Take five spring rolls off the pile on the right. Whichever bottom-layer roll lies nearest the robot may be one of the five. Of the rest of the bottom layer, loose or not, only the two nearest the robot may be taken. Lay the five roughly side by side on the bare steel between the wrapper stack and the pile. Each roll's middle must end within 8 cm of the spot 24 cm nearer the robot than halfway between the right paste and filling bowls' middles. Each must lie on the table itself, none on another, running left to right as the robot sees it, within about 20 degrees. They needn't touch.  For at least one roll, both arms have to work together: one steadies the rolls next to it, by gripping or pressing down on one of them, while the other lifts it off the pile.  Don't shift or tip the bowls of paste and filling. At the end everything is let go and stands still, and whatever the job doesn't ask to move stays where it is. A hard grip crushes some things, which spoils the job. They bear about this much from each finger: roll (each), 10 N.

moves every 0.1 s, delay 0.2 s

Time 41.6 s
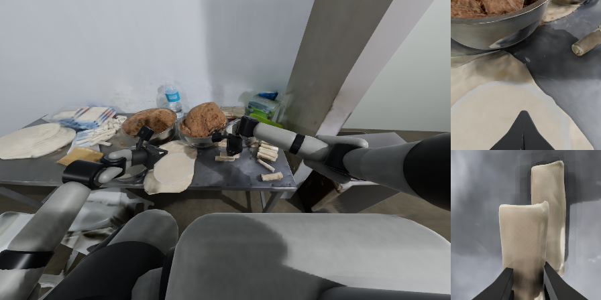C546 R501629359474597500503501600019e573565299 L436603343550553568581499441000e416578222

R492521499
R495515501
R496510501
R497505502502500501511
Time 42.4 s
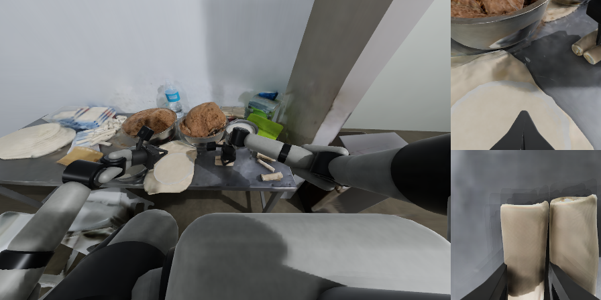C546 R495639357474597500504501600028e567570298 L436603343550553568581499441000e416578222

R499500503
hold
hold
R500498501
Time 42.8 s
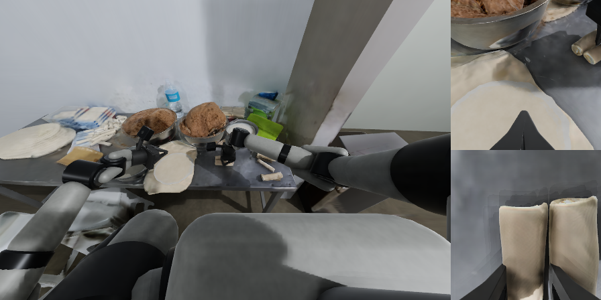C546 R495640357474597500503500600028e567571297 L436603343550553568581499441000e416578222

R500498501
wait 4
R503488501
R507477501
R522467505
R535462507499502499500
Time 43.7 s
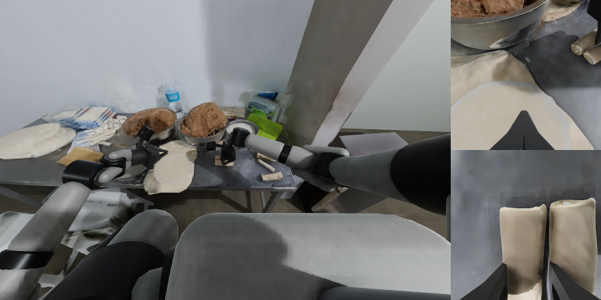C546 R495638357473596502503499600028e569570297 L436603343550553568581499441000e416578222

R552467511499508498500
R560472510499511498500
R565480509498512499500
R566484509498512499500
